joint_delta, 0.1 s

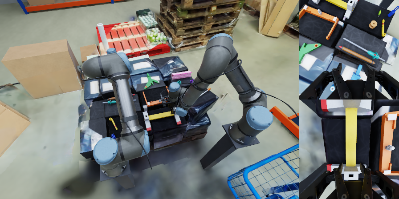R joints -35 -137 -121 -14 90 -36, 389 -80 63, 0 0 -100, 100 1 0, 61. L joints -86 -149 -65 -69 86 157, 735 305 150, -24 -8 -97, -46 89 4, 72. Camera -264 245 1146, 59 -12 -79, -22 -98 -1

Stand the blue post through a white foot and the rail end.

L503496515484501516501
